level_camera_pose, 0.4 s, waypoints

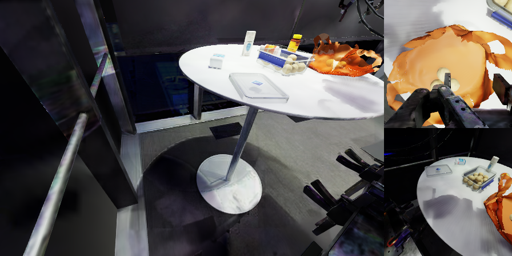R 624 29 731, 1 100 1, -77 0 63, 57. Camera 226, 3 64 77, 100 -4 0
R656507433501600501423500563057

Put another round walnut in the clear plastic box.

R671520436500600500421500561057
